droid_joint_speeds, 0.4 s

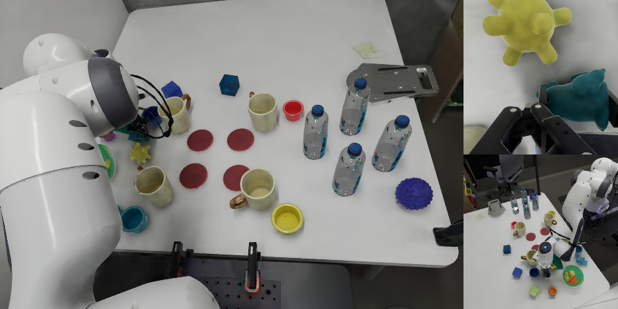R joints 23 64 4 -78 1 143 40, 635 329 34, -1 9 -100, 26 96 8, 60. Camera 16 -196 856, 53 18 -83, 8 -98 -17

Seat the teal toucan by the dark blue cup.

[0.00, 0.00, 0.00, 0.00, 0.00, 0.00, 0.00, 0.77]
